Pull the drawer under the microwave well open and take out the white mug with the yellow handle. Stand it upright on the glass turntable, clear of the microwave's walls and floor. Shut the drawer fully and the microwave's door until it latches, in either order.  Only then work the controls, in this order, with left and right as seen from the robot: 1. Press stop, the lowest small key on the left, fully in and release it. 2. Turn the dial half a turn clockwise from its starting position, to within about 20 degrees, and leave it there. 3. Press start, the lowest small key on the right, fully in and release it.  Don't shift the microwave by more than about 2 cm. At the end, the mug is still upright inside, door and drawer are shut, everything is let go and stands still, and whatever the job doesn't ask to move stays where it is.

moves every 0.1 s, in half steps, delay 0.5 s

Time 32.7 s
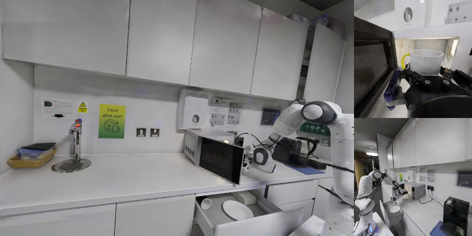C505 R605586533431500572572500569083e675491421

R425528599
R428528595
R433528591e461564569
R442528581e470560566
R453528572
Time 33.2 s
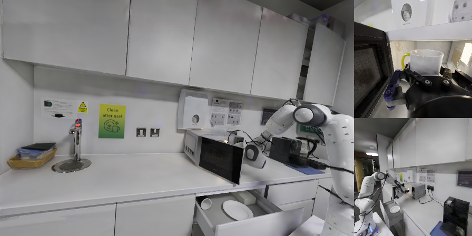C505 R595584544431499572572500569083e669496427

R472526560
R482526548
R492530533
R496534523
R500538517
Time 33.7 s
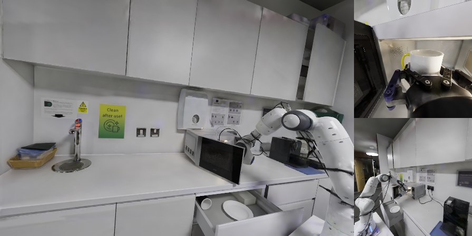C505 R582585557430500571571500570083e662503435

R501540514e508522531
R501540513e511522532
R503538514
R505538513
R503538512
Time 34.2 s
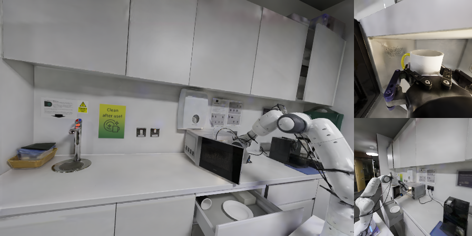C505 R579587563430500572572500570083e660508439

R500532511
R499526509506498498490
R500520511506498498490
R502518510506498498490
R502516510506498498490
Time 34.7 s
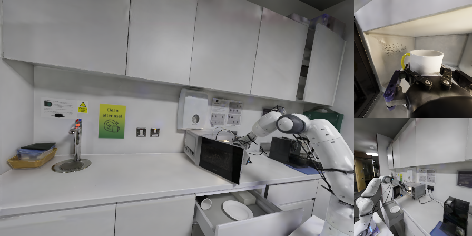C505 R579590563431501572572503569083e661509442

R503518507506498498490
R500516506506498498490
R500512504
R498506501
R497506499
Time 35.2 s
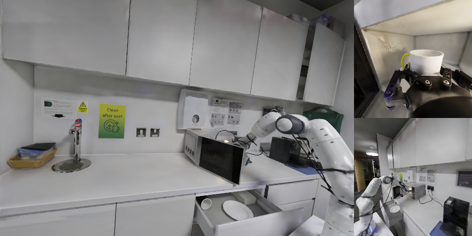C505 R579592564431501572572503569083e661510442

R499506498
R501504497
R501504497
R501504497
R501504497
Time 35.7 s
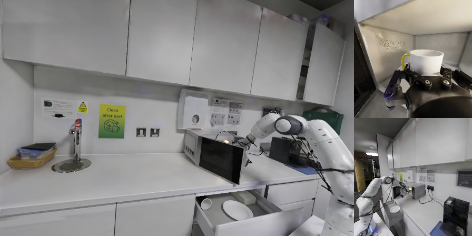C505 R579593565430499572572500570083e661511444

R501504497
R501504497
R501504497
R501504497
R501504497
R501504497
R501504497
R501504497
R501504497
R501504497
R501502497498500501514
R501500497498500501505
R501500497498500501505
hold
R500496500
R500492500
R500492500
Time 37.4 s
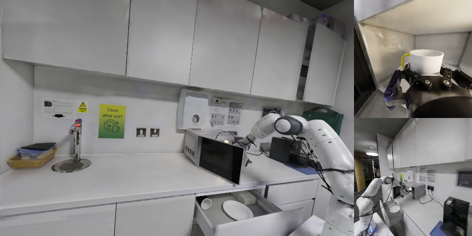C505 R579593565430499571571500570085e661512444

R500492500
R500492500
R500492500
R500492500
R500492500
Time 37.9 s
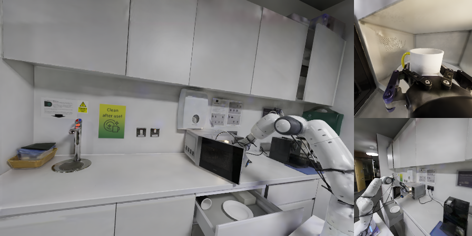C505 R579594564430500571571500570088e661512444

R500496500
hold
hold
hold
hold
R506502493
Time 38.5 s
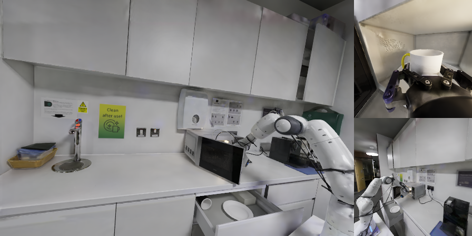C505 R579593565430499571571501570088e661511444

R513502489
R523502476
R534500465
R551496450
R564492440e545452472
R585490421e557442460
R600488405
R603480390507498495500
